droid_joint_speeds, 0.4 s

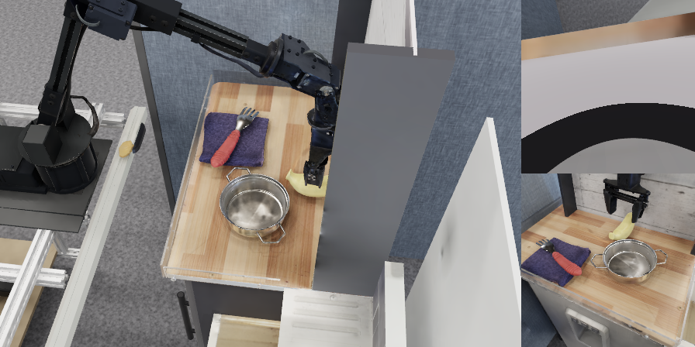R joints 3 26 -2 1 65 11, 383 15 68, 1 1 -100, -13 -99 -1, 54. Camera 372 -522 711, -8 62 -78, 99 13 0

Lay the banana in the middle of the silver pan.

[0.00, 0.11, 0.06, 0.01, -0.18, -0.02, 0.03]
